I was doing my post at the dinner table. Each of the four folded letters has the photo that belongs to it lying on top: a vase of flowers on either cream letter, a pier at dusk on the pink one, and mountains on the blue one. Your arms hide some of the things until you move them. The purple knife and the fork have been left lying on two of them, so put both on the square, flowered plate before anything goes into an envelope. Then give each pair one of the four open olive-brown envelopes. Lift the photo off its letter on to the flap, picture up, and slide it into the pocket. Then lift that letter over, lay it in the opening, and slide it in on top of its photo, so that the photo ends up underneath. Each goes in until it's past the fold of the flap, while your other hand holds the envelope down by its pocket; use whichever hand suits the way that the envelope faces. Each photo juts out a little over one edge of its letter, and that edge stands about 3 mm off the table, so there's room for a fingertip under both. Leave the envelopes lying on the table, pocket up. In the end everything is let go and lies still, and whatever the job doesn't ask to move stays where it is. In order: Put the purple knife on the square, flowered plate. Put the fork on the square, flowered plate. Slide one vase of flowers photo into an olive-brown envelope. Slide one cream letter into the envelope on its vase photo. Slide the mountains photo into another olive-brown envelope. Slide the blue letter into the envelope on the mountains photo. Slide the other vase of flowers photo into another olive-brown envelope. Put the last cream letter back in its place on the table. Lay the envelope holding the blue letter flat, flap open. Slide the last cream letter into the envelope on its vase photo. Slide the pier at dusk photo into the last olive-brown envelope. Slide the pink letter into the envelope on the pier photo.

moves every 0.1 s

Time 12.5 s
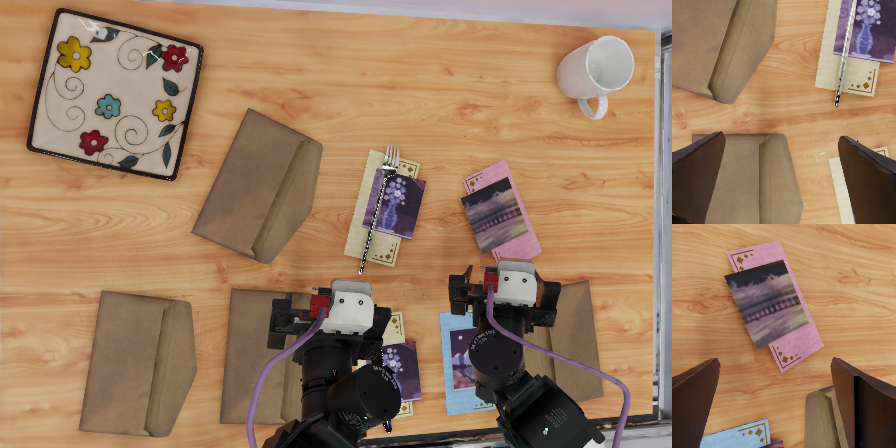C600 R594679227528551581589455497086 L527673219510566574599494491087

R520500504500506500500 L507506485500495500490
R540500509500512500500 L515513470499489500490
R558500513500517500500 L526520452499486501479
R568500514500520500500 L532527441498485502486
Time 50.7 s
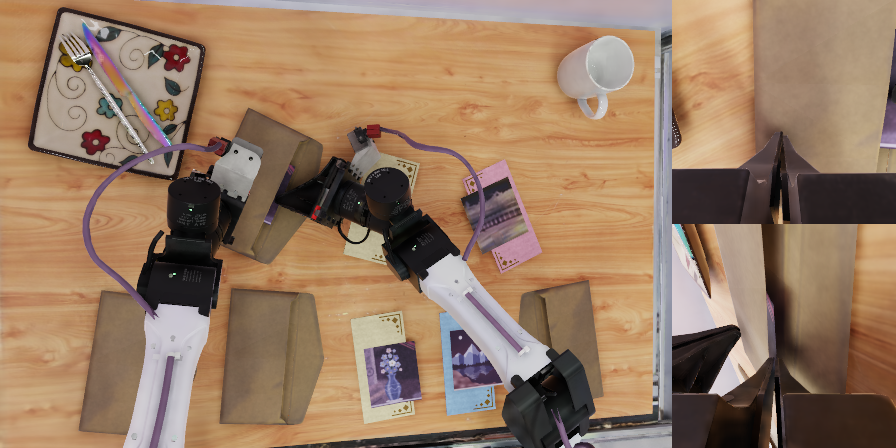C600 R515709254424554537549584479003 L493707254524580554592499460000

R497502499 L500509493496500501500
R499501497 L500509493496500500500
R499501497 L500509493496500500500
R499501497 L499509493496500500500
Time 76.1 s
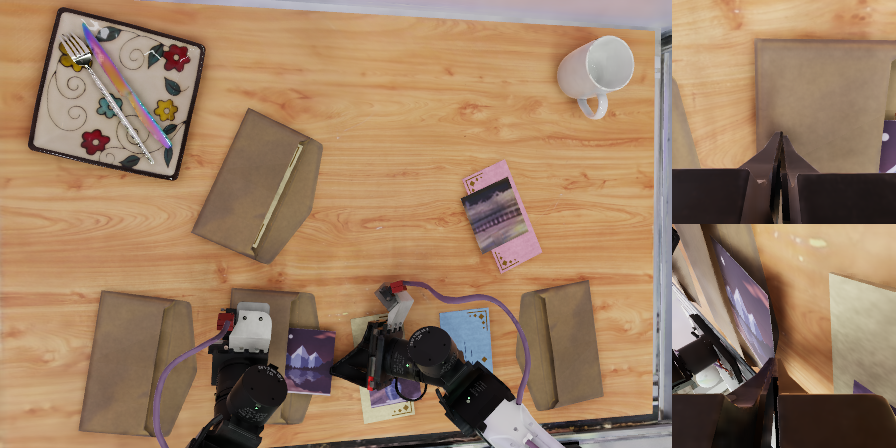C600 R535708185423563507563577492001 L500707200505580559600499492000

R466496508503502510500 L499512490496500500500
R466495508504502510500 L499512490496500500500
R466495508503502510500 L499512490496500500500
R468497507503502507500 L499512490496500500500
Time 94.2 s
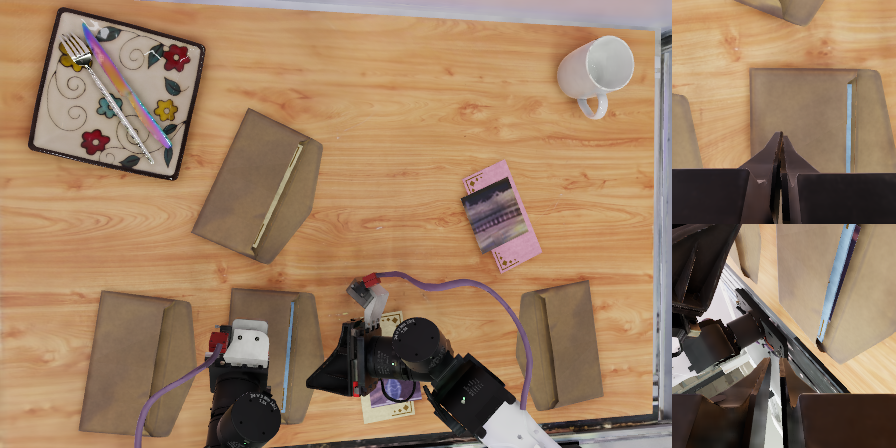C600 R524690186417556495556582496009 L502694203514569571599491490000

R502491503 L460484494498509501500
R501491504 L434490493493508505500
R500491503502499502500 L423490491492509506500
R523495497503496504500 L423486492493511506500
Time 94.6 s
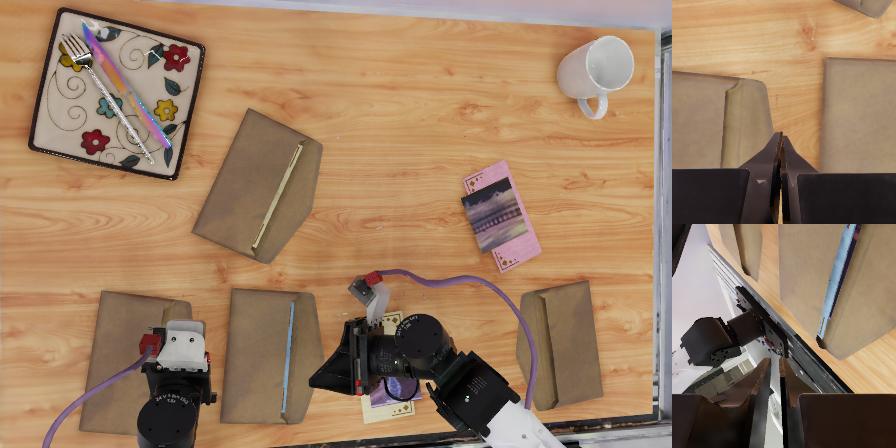C600 R525688187417556495556583497009 L479692202509574566600493495000

R546500491504493505500 L424481497495512506500
R573508486503491505500 L428486501497511506500
R588517481501491504500 L432494504497510506500
R591521476500489503505 L458510503499509504500
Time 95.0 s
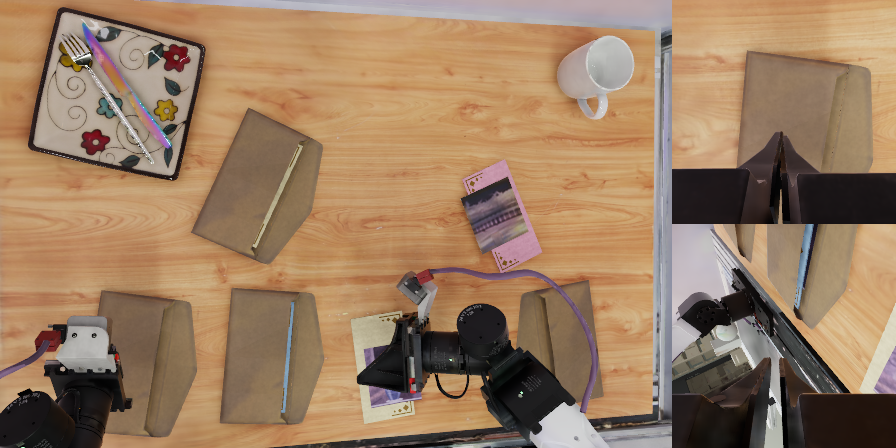C600 R546687188414551495551586503009 L454691201504580560600497497000

R592522470499488503505 L480519504501507502500
R588520472500488504505 L498515504503507501500
R587518472500489505500 L503510504504505500500
R565528476498492505500 L501502505504504501500
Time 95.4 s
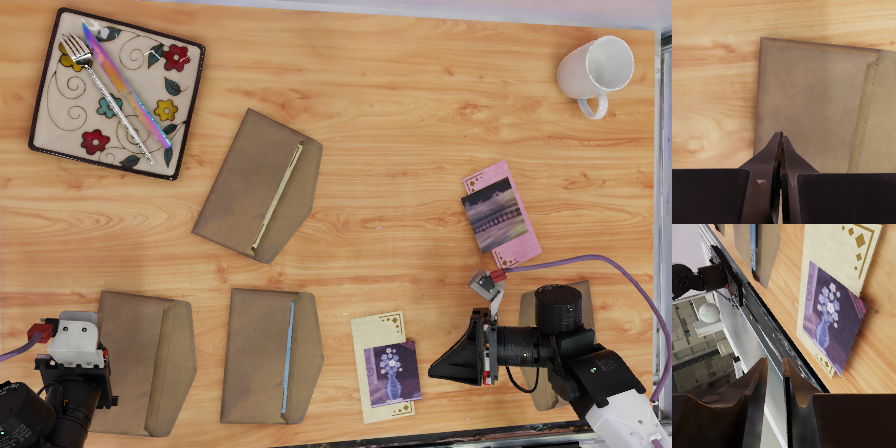C600 R574690188413549496549587509014 L451697200507582557600497493000

R542536480497494505500 L500497506505503501500
R511540484496495504500 L500497506505503501500
R492538486495496502500 L500497505504502500500
R485535485495498500500 L500497505504502500500
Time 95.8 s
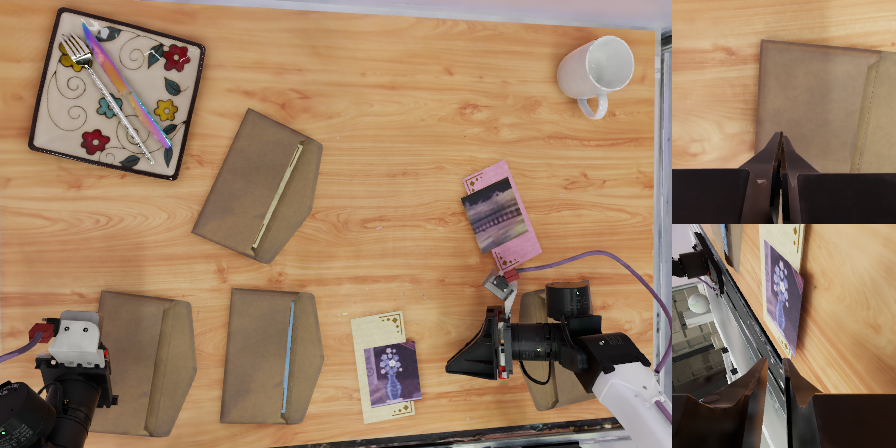C600 R580699186412548494547587512014 L451697200507581558600497492000

R482535486494499498500 L500496505504502500500
R484529484493499497500 L500497504503502500500
R487525483491500495500 L501497503
R492520485492501495500 L500498501
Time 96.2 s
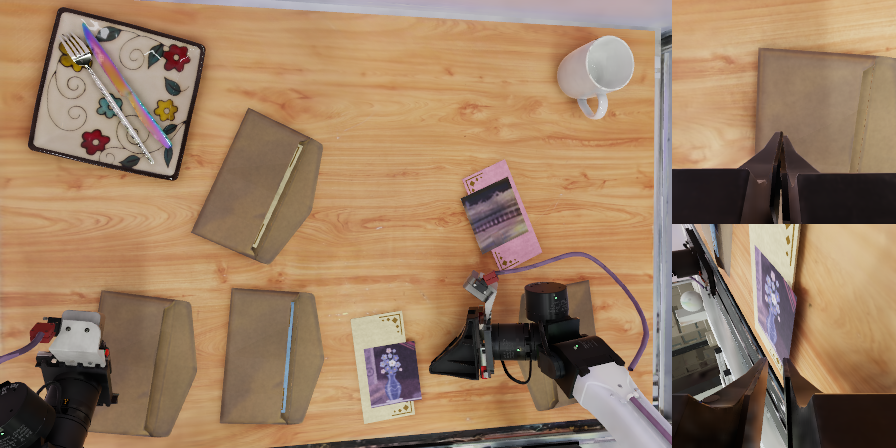C600 R576704185413548492547587514014 L451697201508580560599497490000

R496518486491501495500
R499516486492501496500
R501515487492501496500
R501515486492501496500
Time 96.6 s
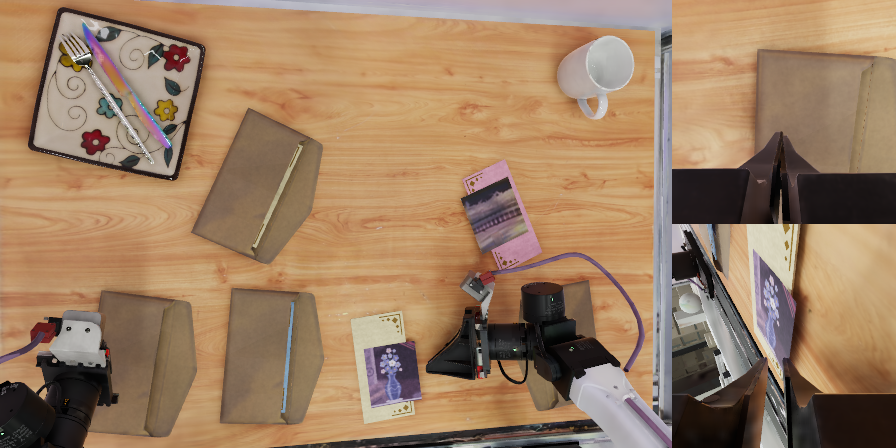C600 R575704185413549492547587513014 L452697201508580560599497490000

R501515485491501496500
R501514486492500496500
R500510491494500497500
R500504496
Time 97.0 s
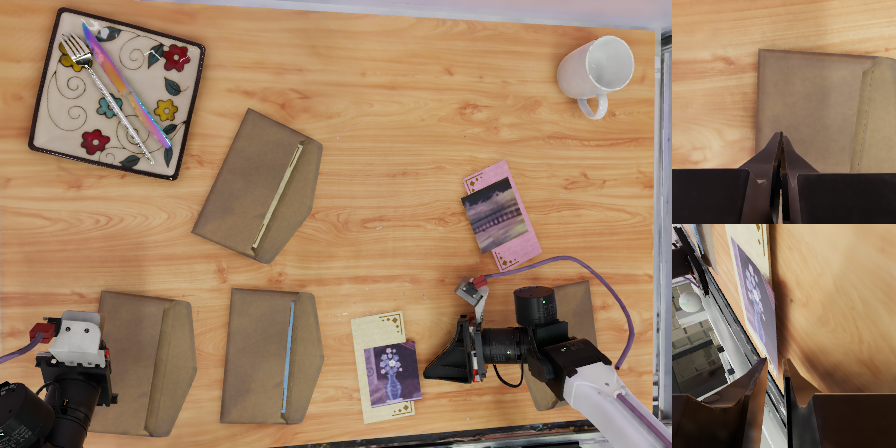C600 R575708182415551489550586507014 L451697201508580560599497490000

hold
hold
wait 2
R500506501
R499513503502499500500
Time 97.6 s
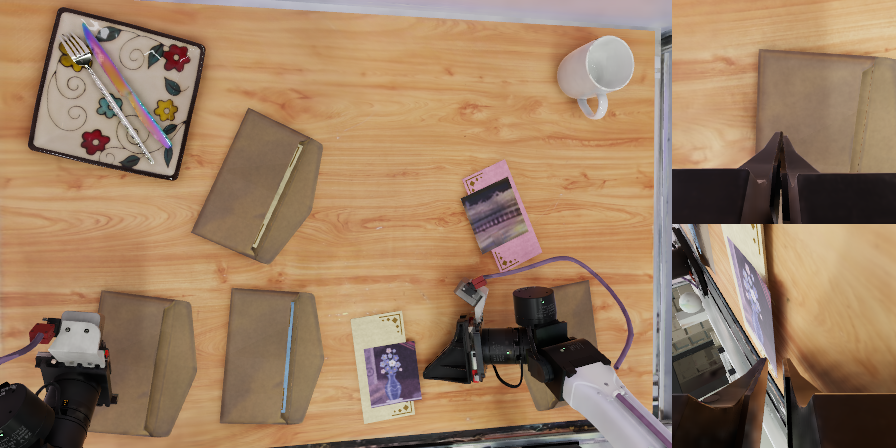C600 R575708181415551489551586506014 L451697201508579560599497490000

R493513501
R486509498500500500500
R488502497
R493498498502499498500
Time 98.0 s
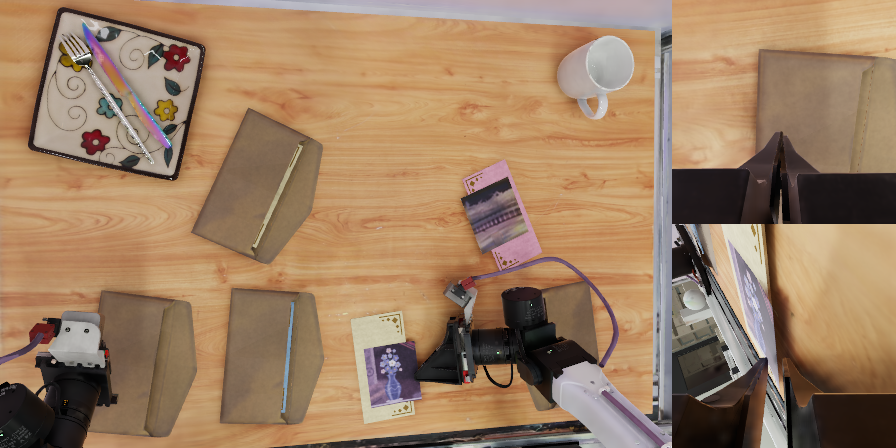C600 R571709180414549487549587505014 L451697201508579560599497490000

R499498502503500497500
R501498504503500497500
R501498503503500498500
R501498503502500498500
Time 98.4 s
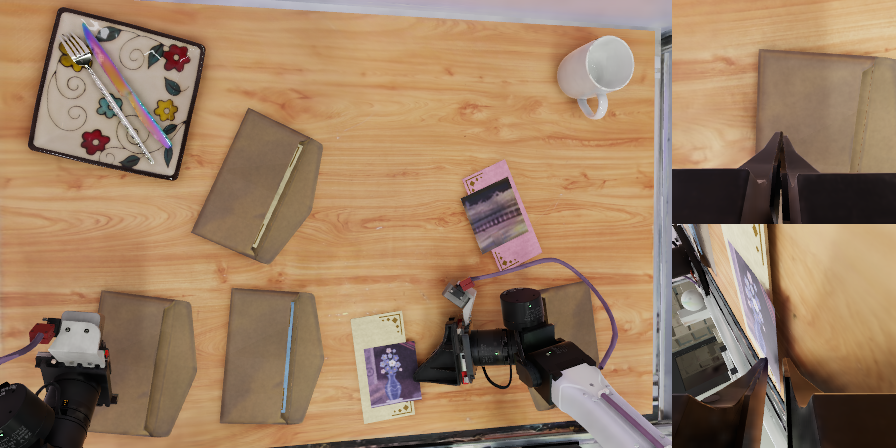C600 R571709180414550487550587506014 L451697201508579560599497490000

R501498503502500498500
R501498503
R501498503
R500498503
R500498503
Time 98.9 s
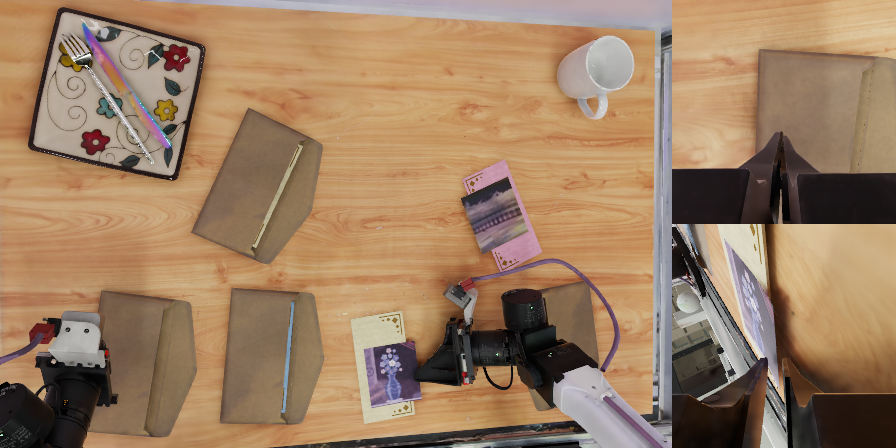C600 R572709180415552488551585506014 L451697201508580560599497490000

R499498502
R499498503
R499498503
R499498502
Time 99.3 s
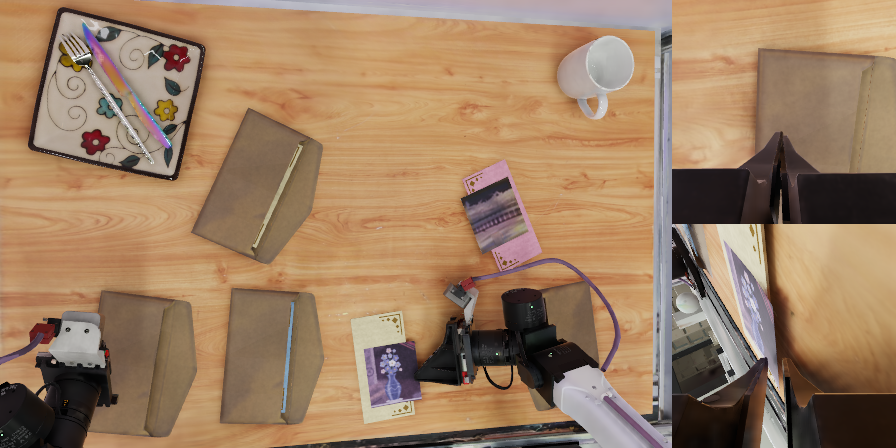C600 R572709180416552488552585506014 L451697201508580560599497490000

R499498502
hold
hold
hold
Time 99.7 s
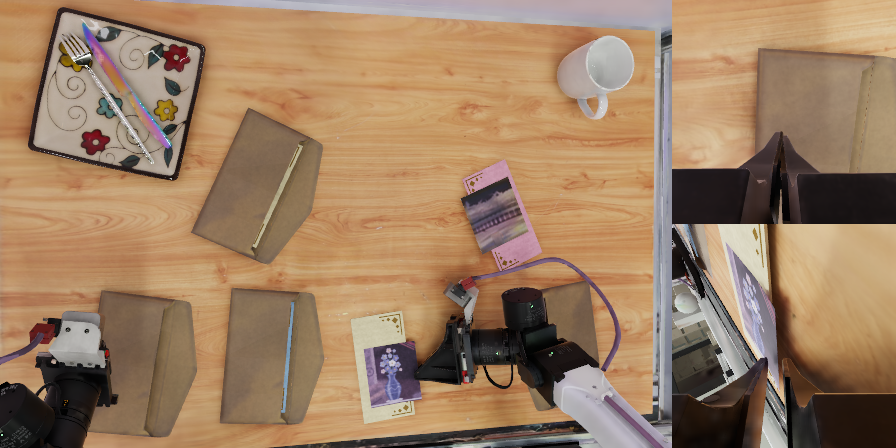C600 R572709181416552488552585507014 L451697201508580560599497490000

hold
hold
R499497499500500501486
R498496499500500501486
R498496499500500501492 L498509503502500502500
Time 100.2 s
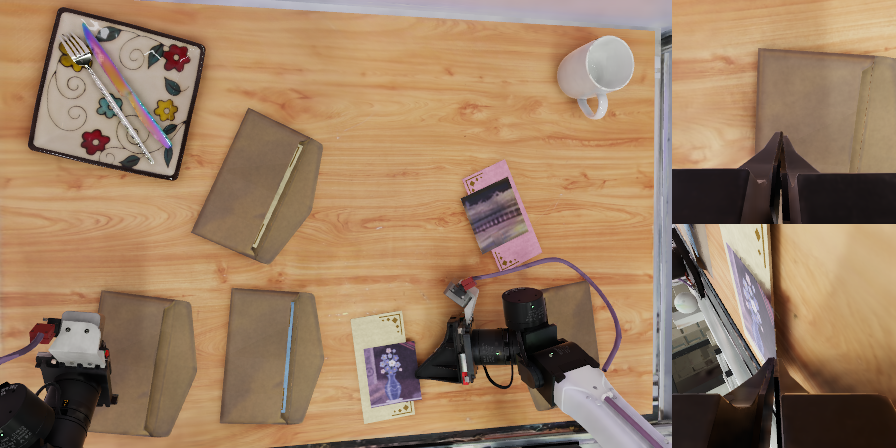C600 R572709181416552489552585508002 L451697201508580560599497490000

R499497499 L495518506504500503500
R498487500502500502500 L496526505503500502500
R497477502506500504500 L497531502
R497461502501502507498 L497528501500500501500
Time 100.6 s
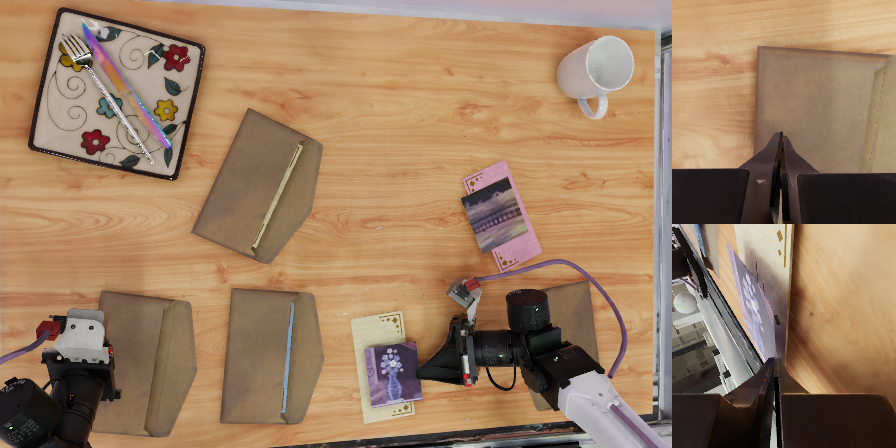C600 R571705182415551491550586512002 L451703201508579560600498490000

R497450501495503510498 L498523501
R479453502490506509498 L498518498499500501500
R461458505489509508498 L499517494497500501500
R442473506491512505498 L498515491496500501500
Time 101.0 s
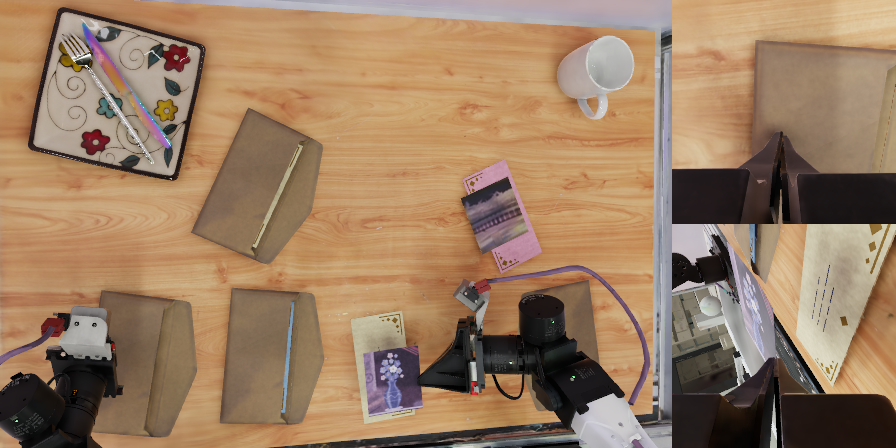C600 R565692183411545492544589509002 L451707201508580560600498490000

R429486506495512503498 L499515490495500501500
R427501508496515499498 L499513490495500501500
R428509511496517497498 L500513491495500501500
R429513515496519495498 L500513490495500501500
